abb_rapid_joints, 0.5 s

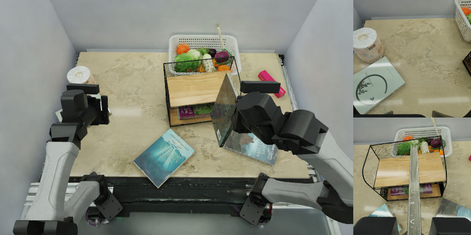R joints -1 62 89 -75 32 40, 175 -161 330, 76 19 -62, 12 -98 -14, 9. L joints 46 49 50 -39 2 2, 258 303 204, 79 -3 -61, -4 -100 0, 60. Camera -158 14 939, 49 0 -87, 1 -100 1
T_ROB_R: MoveAbsJ [-0.6,61.5,89.0,-74.5,31.6,40.1], vmax, fine, tool0;
T_ROB_R: g_MoveTo 9.0;
T_ROB_L: MoveAbsJ [46.0,49.3,50.0,-38.5,2.0,1.6], vmax, fine, tool0;
T_ROB_L: g_MoveTo 59.7;

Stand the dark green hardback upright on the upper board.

T_ROB_R: MoveAbsJ [3.5,60.6,89.7,-71.9,42.1,31.4], vmax, fine, tool0;
T_ROB_R: g_MoveTo 0.3;
T_ROB_L: MoveAbsJ [45.9,49.3,48.8,-40.0,0.3,0.2], vmax, fine, tool0;
T_ROB_L: g_MoveTo 59.6;
